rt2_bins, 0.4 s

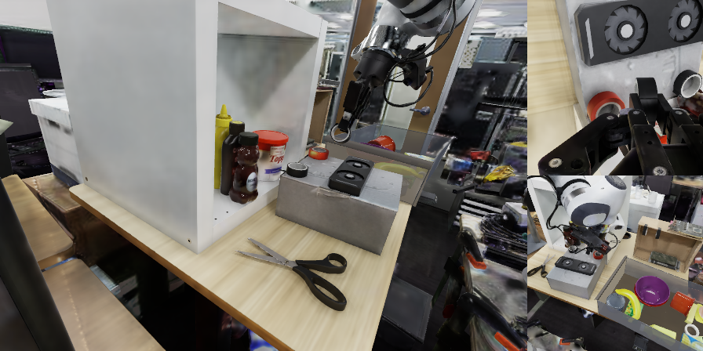R 462 -25 195, 15 37 -92, 2 92 38, 18. Camera 310 588 313, 46 -79 -40, -84 -54 10

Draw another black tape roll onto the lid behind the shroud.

0 124 167 125 148 130 130 255
